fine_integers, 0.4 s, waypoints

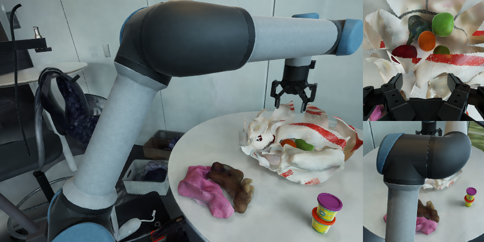R 710 227 243, 0 0 -100, 48 -87 0, 73. Camera 106 -241 546, 32 84 -44, 92 -39 -9
71030,22667,24288,-30414,-7865,18,7289

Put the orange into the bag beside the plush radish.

70989,22574,24487,-30426,-7831,-11,7329
